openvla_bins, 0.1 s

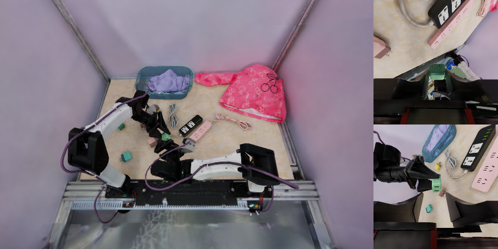R -99 88 759, -15 -72 68, 67 44 60, 66. L -107 49 798, 68 43 59, 72 -54 -43, 41. Camera 856, -3 -49 -87

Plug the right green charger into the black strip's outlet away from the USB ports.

128 126 130 128 128 128 169 128 128 128 128 128 128 77
